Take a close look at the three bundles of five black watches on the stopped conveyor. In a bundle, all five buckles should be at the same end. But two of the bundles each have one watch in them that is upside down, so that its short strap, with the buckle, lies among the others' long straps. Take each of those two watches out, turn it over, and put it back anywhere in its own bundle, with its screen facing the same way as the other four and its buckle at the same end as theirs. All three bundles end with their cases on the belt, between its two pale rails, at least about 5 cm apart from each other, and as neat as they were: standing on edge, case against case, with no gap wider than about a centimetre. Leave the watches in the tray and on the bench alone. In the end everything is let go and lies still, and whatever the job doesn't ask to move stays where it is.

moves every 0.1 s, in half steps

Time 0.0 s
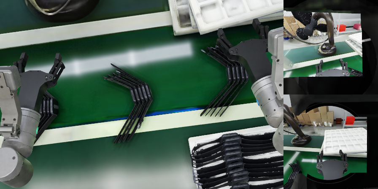C577 R539659323474526593596502527072e568654182 L429663310504528596600497497072e436656169

R476504482493494512483 L487514498488490495460
R450508467487490527483 L474530497476478490460
R442508459484488532490 L471526500475474487460
R444508458482488530500e494502481 L471524500475474487476e518498540
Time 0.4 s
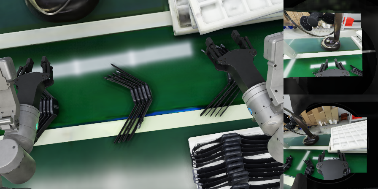C577 R528660317461529588592523533056e565654180 L423670309492544589599491513025e441656174

R446506460484488530500e499500484 L470526498475474487488e513494542
R444506458486486529500 L471528500476478489500
R441510457484486530500 L473530500475476487500
R444508460484488530500 L471530500473474487500
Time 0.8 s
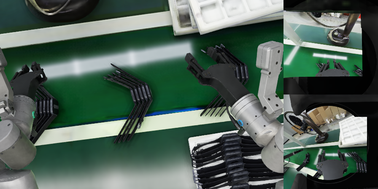C577 R518662309448529580582544537056e564654177 L417676308482560578594488531017e445655182

R444506460484488530500e500500485 L473528502475476487500e521480563
R444508458483488532500e508498485 L471526502475474487500e512478561
R445516456483488528500 L468530499474474489500
R444516458483488528500 L473528502475476487500
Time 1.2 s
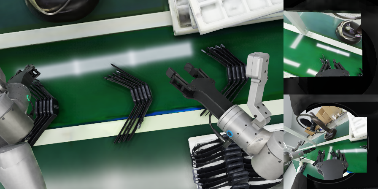C577 R505663299434524571564568537056e563654173 L410684307474577558584489553017e450650197

R439512458482486530500 L475530501475476485500
R444510458484488530500e508498493 L475528501475476487500
R465508475491494517500e525498499 L489516503485486492500e486476538
R473514479491492511500 L492514502488488493500e480480529
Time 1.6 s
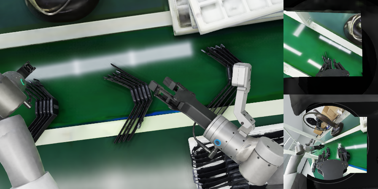C577 R495664293425518564548581534056e563654172 L406689307473587541575492566017e452642208

R468506476491492517500 L478518496484486494500
R468506478491492517500 L484514501487486491500
R476506482493494512500e518498503 L486510502490490495500
R480506489495496510500e526498509 L490510501490492495500e474484518
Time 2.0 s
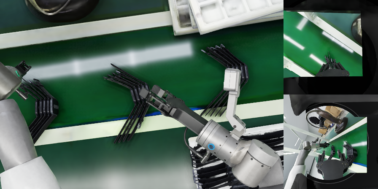C577 R489665289420512559536588531056e563654172 L403692306475592530569495573017e449638215

R481508493494496508500 L489510499491490497500e469486516
R484506494494496508500 L483508499492492500500
R484502494496496507500 L492506500493494498500
R484500496496496507500e516500512 L492506500493494496500
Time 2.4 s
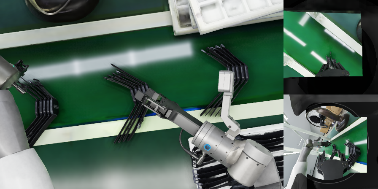C577 R487666287419510557532590529056e564654173 L401694306474594524565499576017e445635217

R484500496497496509500e519498515 L492508500494494495500
R486506496495496506500 L490506501494492495500
R491504497 L494504500495494497500e481490508
Le485498500
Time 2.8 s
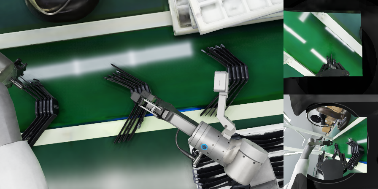C577 R484666287417508555526593527056e566654175 L400695306476595519561499579017e442631221

L496500499
hold
hold
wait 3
L493518506
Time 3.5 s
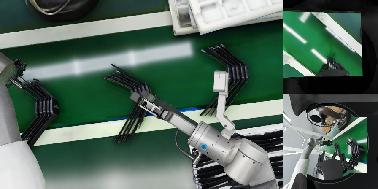C577 R484666287417508555526593527056e566654175 L399696306476595519561500579017e441631221

L489532514
L487532512
L489524512
L493514506
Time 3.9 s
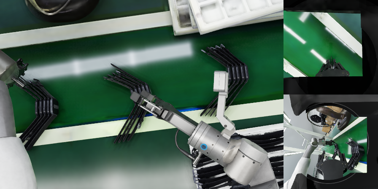C577 R484666287417508555526593527056e566654175 L397702308476595518561500579017e436628222

L495512506
L495512506
L495512504e483496499
L495510506
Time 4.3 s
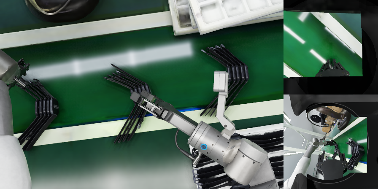C577 R484666287417508555526593527056e566654175 L397705309476595519561500579017e434627223

L490510503
L495510504
L497508503
L497502503
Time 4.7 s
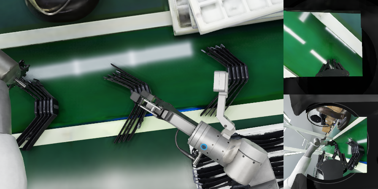C577 R484666287417508555526593527056e566654175 L396708309476595518561500579017e432625224

L499498502
L499496502
L499498502
L501498502
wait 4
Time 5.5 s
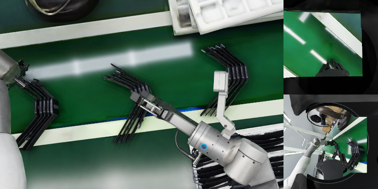C577 R484666287417508555526593527056e566654175 L396707309476595519561500579017e432625224

L500500500501500502483
L500500500501500502483
L504504499500500500494
hold
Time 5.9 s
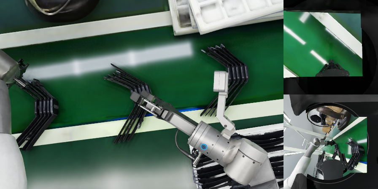C577 R484666287417508555526593527056e566654175 L395707310475595519561500579001e432625224

hold
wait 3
R496500501499498502500 L502472499
R492502502497498505500 L502442499
R495500504 L498450507
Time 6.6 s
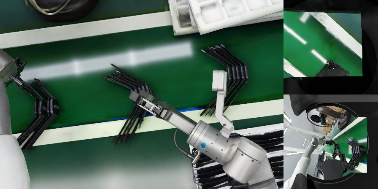C577 R483667287416507554524594526056e566654175 L396702309475595518561501579001e434627223

R494500502499498504500e515498514 L502450506504502499500
R492500502498498507500e516498518 L507438502
R494506502 L504450507
R495502504499498502500 L527462513504506501500
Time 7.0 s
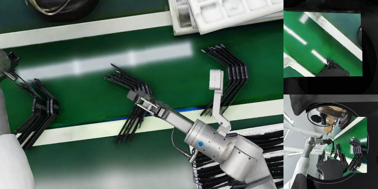C577 R482667287416505553521595524056e567654178 L397692310476595519562500578001e437628223

R495500504499498504500 L549464517504512501500
R495500504499498504500 L551466518506514500500
R494500502497498505500e510498514 L551470516507514502500e518514490
R494500502498498507500e511498516 L557472516507514502500e518512490
